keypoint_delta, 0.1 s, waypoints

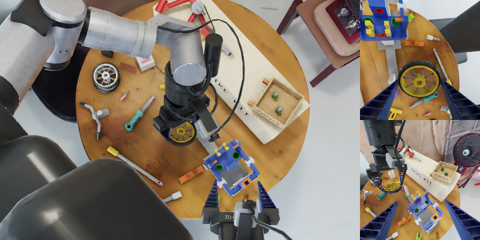R 125 1016 22, 0 46 89, 100 3 -2, 92. L 2 1141 157, -2 88 -48, -82 -29 -50, 80. Camera 1312, 0 99 16, 100 0 0

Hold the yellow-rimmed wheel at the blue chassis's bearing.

R503472554453492469437487527 L530460521557475476475470445
